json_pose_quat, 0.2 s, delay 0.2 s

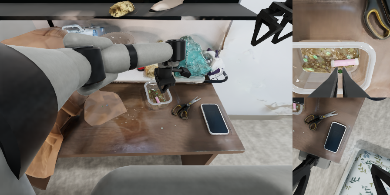R 477 -298 339, 13 14 -98, 35 -93 -9, 89. L 540 -22 76, -1 -1 -100, -98 -18 1, 6. Base. Camera 62 58 527, 69 -1 -72, 0 -100 1
{"right": {"position": [0.477, -0.298, 0.339], "rotation": [0.060, -0.980, -0.172, -0.079], "gripper": 0.089}, "left": {"position": [0.540, -0.022, 0.076], "rotation": [0.005, 0.769, -0.639, -0.001], "gripper": 0.006}, "base": [0.000, 0.000, 0.000]}

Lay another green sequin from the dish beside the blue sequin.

{"left": {"position": [0.538, 0.015, 0.076], "rotation": [0.007, 0.772, -0.635, -0.006], "gripper": 0.004}, "base": [0.000, 0.000, -0.002]}
